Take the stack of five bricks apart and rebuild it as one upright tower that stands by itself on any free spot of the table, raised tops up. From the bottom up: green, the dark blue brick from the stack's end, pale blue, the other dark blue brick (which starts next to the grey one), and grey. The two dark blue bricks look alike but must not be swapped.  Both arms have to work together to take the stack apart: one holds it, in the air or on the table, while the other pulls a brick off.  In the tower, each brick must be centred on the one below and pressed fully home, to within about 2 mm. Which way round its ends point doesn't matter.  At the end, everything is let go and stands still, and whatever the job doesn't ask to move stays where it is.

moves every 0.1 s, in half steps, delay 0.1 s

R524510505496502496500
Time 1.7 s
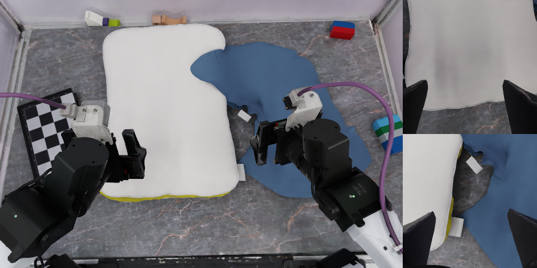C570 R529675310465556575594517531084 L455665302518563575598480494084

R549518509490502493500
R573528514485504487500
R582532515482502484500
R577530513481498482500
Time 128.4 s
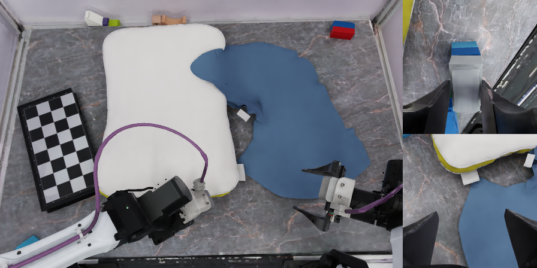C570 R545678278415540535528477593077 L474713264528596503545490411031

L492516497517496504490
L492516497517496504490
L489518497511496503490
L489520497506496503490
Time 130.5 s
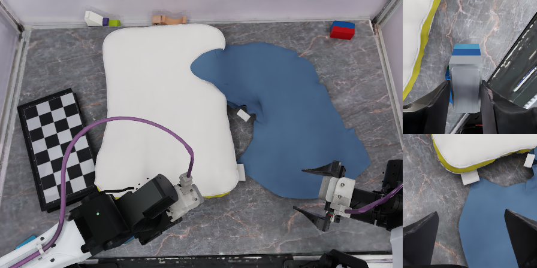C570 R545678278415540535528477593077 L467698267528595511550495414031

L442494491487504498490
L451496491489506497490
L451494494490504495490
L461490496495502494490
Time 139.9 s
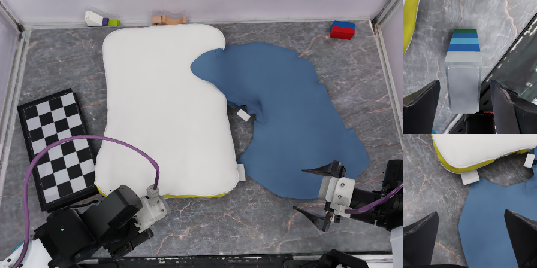C570 R545678278415540535528477593077 L450706261523597512552498415056

L512484510507500493500
L514458512506500495500
L515432513506500495500
L515410513
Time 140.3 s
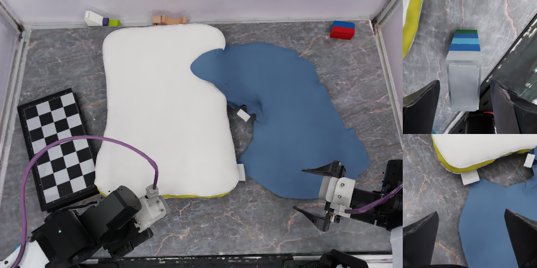C570 R545678278415540535528477593077 L451703262525596514552499415056

L508410506
L497448497494500505500
L490480493493500507500
L488502490491500508500
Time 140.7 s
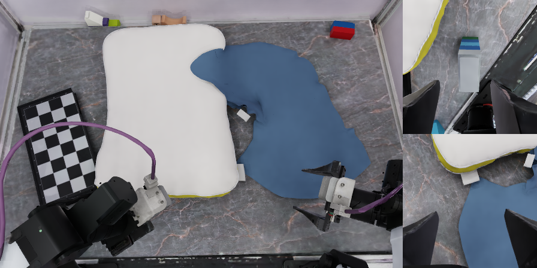C570 R545678278415540535528477593077 L455690265529594518552500415056

L489506491494500505500
L495504494496502504500
L497502497
hold
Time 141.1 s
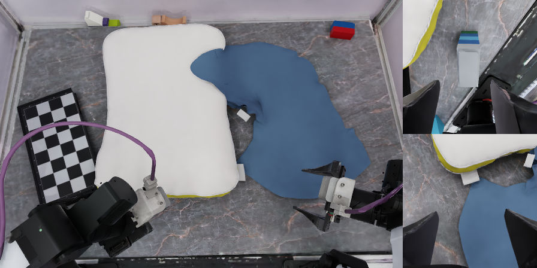C570 R545678278415540535528477593077 L453690264527595516552500415056

hold
hold
hold
hold
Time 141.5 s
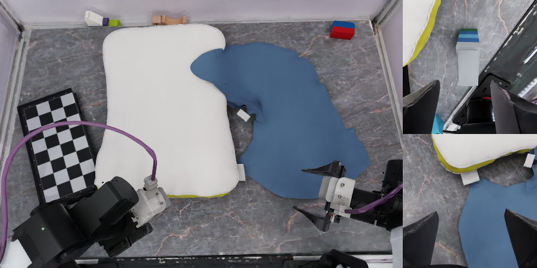C570 R545678278415540535528477593077 L453691263526596515552499415056

hold
hold
hold
hold
hold
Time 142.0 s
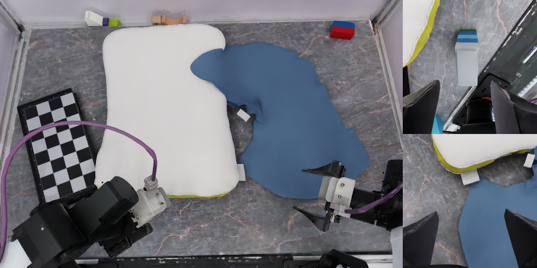C570 R545678278415540535528477593077 L453690263526595515552499414056

hold
hold
hold
hold
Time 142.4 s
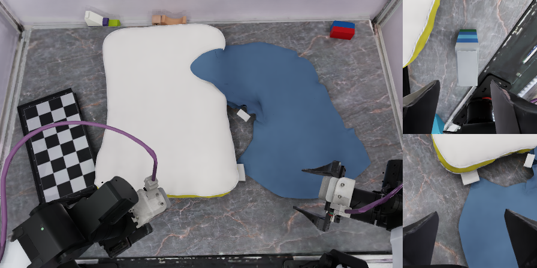C570 R545678278415540535528477593077 L453690263526595515552499414056

hold
hold
hold
hold
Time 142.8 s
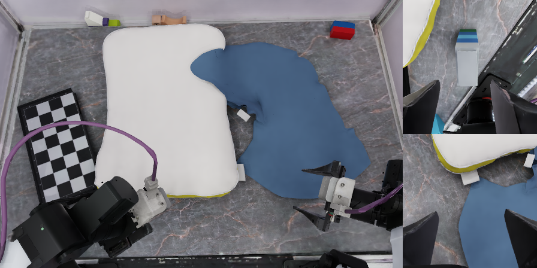C570 R545678278415540535528477593077 L453690263526595515552499414056

done
